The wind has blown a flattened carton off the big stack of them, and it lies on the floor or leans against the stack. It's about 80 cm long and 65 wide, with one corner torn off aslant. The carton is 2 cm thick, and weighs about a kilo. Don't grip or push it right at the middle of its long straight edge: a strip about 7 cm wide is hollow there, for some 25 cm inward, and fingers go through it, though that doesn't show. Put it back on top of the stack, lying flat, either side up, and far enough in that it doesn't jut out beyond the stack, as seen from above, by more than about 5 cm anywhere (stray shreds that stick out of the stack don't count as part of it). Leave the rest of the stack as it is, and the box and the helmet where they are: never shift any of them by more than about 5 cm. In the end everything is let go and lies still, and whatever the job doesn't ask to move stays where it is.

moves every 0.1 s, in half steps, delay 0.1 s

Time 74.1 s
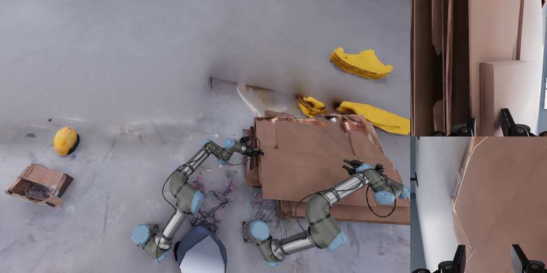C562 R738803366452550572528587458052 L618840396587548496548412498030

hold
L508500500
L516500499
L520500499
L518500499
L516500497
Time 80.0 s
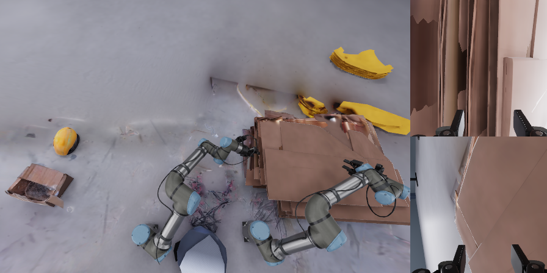C562 R738803366452550572528587458052 L608841396583556496556417498056

L472474504
L472474504
L472474504
L470474502
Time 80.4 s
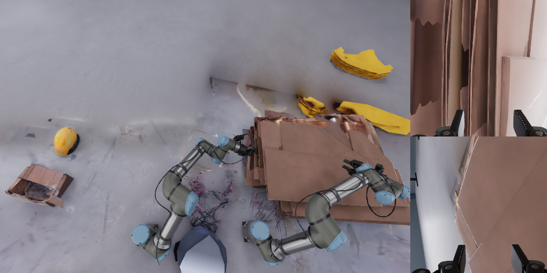C562 R738803366452550572528587458052 L603838396583556496556417498056

L470474502
L480482501
L492488502
L498494502
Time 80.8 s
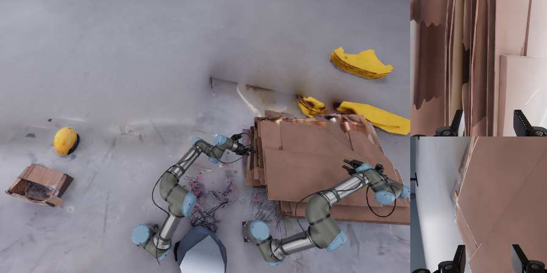C562 R738803366452550572528587458052 L599835396583556496556417498056

L500492502
L498494502
L498494502
L498496502
L500496500
hold
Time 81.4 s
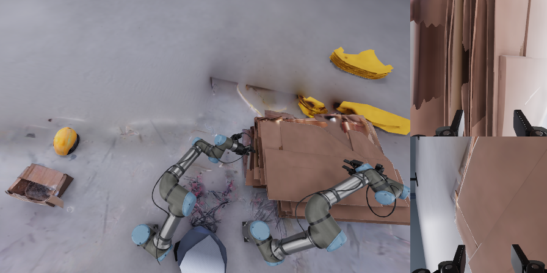C562 R738803366452550572528587458052 L599834396583556496556417498056

hold
hold
hold
hold
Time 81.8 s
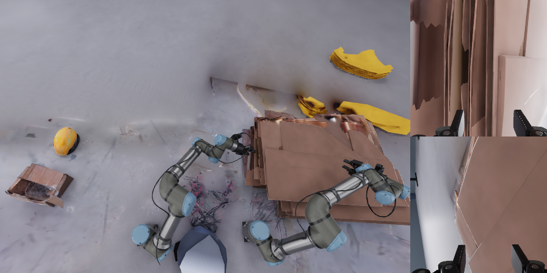C562 R738803366452550572528587458052 L599834396583556496556417498056

hold
hold
hold
hold
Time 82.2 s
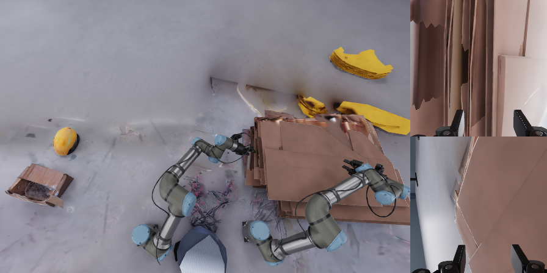C562 R738803366452550572528587458052 L599834396583556496556417498056

hold
hold
hold
hold
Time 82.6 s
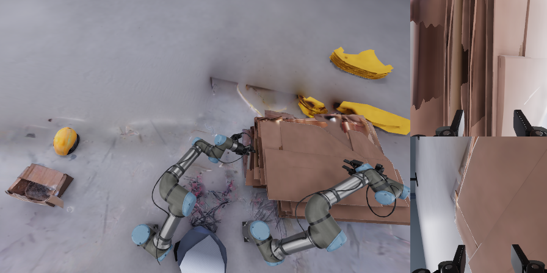C562 R738803366452550572528587458052 L599834396583556496556417498056

done
